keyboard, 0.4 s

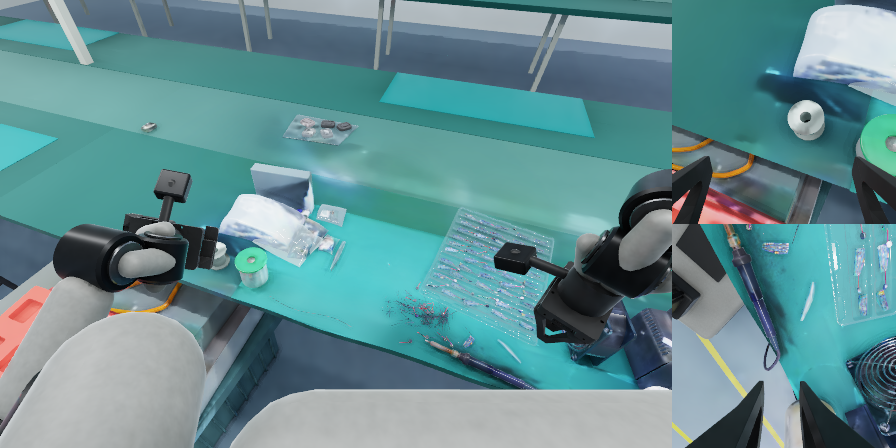R 311 452 228, -1 100 0, 71 0 70, 22. L -267 433 390, -14 66 73, 97 23 -2, 89. Base. Camera 599, 0 71 70, 100 0 0

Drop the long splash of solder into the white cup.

B 20 3 0.3
